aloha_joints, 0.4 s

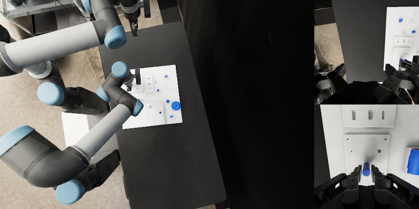R joints -140 -59 98 -129 -90 48, 394 249 55, 0 0 -100, -14 -99 0, 22. L joints -172 -84 92 -98 -90 16, 510 454 301, 0 0 -100, -15 -99 0, 85. Camera 500 -19 1081, 2 9 -100, 97 -25 0
[-3.006, -1.461, 1.608, -1.714, -1.569, 0.288, 1.00, -2.452, -1.033, 1.715, -2.252, -1.566, 0.833, 0.26]

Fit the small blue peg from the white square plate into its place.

[-3.006, -1.461, 1.608, -1.714, -1.569, 0.288, 1.00, -2.452, -1.068, 1.697, -2.199, -1.566, 0.833, 0.35]
